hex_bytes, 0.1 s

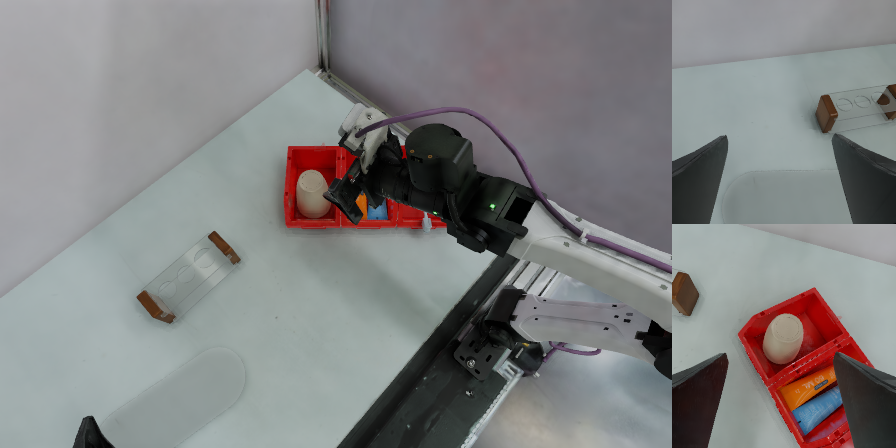R 5 511 317, -78 33 53, 52 -13 85, 87. L -350 504 -74, -57 8 82, 82 -3 57, 87. Camera 764, -1 91 40, 100 1 0

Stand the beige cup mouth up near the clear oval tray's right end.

7F180782E7F97B981524C800800800800800800000
